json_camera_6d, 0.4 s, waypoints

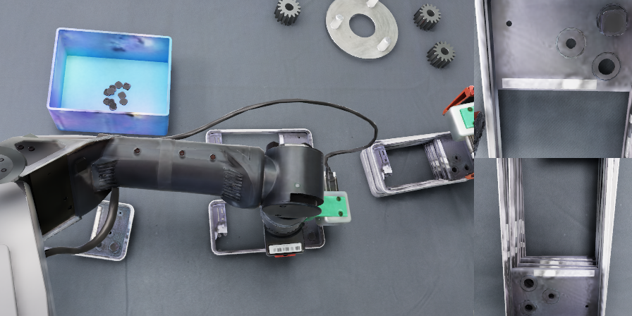R 334 -24 698, -35 35 87, -18 -94 30, 93. L 59 95 707, 2 30 95, 8 95 -31, 80. Camera 696, 17 -33 -93
{"right": {"position": [0.334, -0.024, 0.698], "rotation": [-0.919, 0.056, -0.389, -0.184, -0.936, 0.300], "gripper": 0.093}, "left": {"position": [0.059, 0.095, 0.707], "rotation": [0.996, -0.084, 0.005, 0.082, 0.949, -0.305], "gripper": 0.080}}

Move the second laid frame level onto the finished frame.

{"right": {"position": [0.337, -0.024, 0.699], "rotation": [-0.921, 0.051, -0.385, -0.178, -0.937, 0.302], "gripper": 0.094}, "left": {"position": [0.044, 0.085, 0.674], "rotation": [0.996, -0.090, 0.003, 0.086, 0.947, -0.310], "gripper": 0.068}}
